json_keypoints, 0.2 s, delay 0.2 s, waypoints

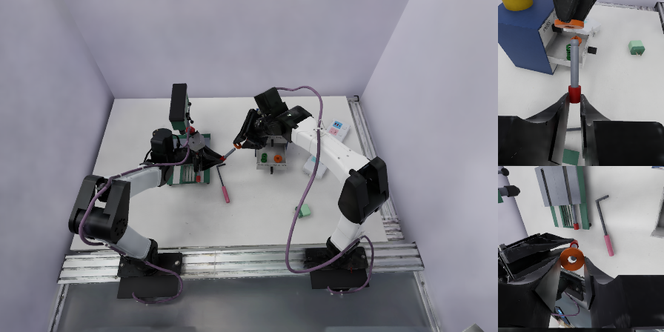R 337 1 229, 41 53 -74, -13 -77 -63, 31. L 314 78 165, 19 -97 -14, -98 -19 0, 15. Camera -184 -2 954, 51 -2 -86, -3 -100 1
{"right": {"points": [287.4, -63.1, 317.6, 340.5, 20.1, 244.7, 333.7, -19.0, 213.0]}, "left": {"points": [290.7, 194.8, 182.0, 296.4, 74.8, 164.9, 331.2, 81.7, 165.0]}}

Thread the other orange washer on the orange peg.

{"right": {"points": [293.8, -92.1, 328.4, 345.6, -43.3, 231.4, 344.0, -61.5, 223.4]}, "left": {"points": [288.9, 194.4, 182.1, 302.2, 75.9, 165.0, 321.8, 79.8, 165.1]}}
